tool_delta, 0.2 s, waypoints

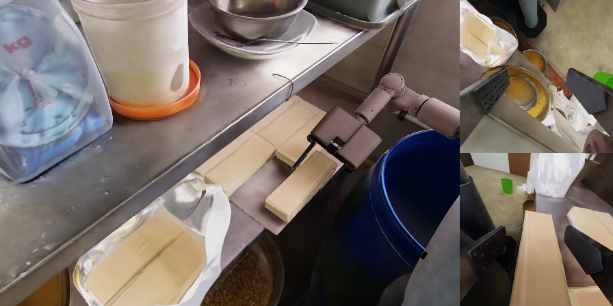R 206 695 555, -67 47 -57, -72 -21 66, 82. L -238 345 3, 8 100 2, 3 1 -100, 82. Camera 775, 0 74 67, 100 0 0

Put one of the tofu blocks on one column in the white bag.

R479509513500500500499
